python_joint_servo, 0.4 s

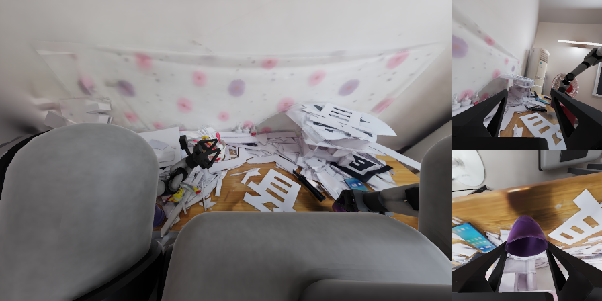R joints -47 113 -84 -123 -92 -19 -5, 254 -406 108, 31 0 -95, 15 99 5, 67. L joints -31 60 -75 -98 91 -54 -68, 432 94 238, 27 -84 47, -96 -18 23, 78. Torso joints 600. Base. Camera 62 58 588, 70 0 -71, 0 -100 1
right.servo_j([-0.820, 1.965, -1.466, -2.147, -1.598, -0.328, -0.091])
right.gripper.move(0.067)
left.servo_j([-0.547, 1.048, -1.310, -1.707, 1.597, -0.936, -1.192])
left.gripper.move(0.078)
torso.move(0.600)
base.move(0.000, 0.000, 0.000)

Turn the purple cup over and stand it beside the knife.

right.servo_j([-0.748, 1.877, -1.482, -2.068, -1.614, -0.240, -0.094])
right.gripper.move(0.054)
left.gripper.move(0.080)
